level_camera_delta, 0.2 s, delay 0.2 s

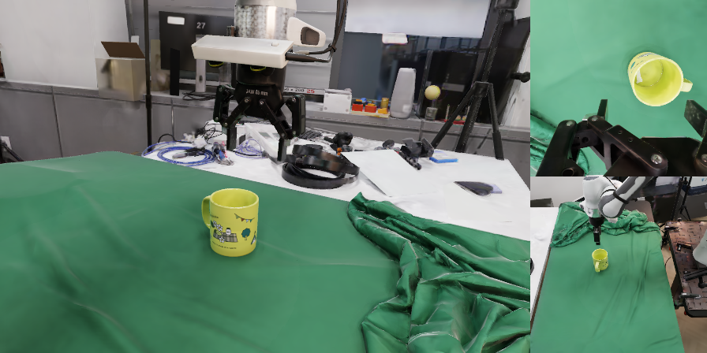R -6 162 541, -2 100 0, -90 -2 43, 88. Camera 343, 2 34 94, 100 -6 0

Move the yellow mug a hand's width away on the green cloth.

R502501497500501498499
